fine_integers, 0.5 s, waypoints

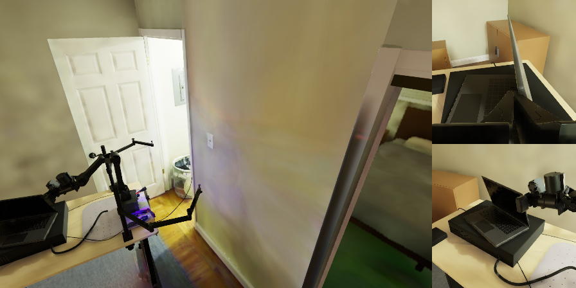R 466 24 220, 96 -15 -24, -15 -99 0, 0. Camera -85 1446 1167, -37 -80 -47, -91 42 0
46608,2424,21956,24021,-1894,18719,0

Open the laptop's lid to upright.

46151,-333,22677,24037,-1849,18628,0
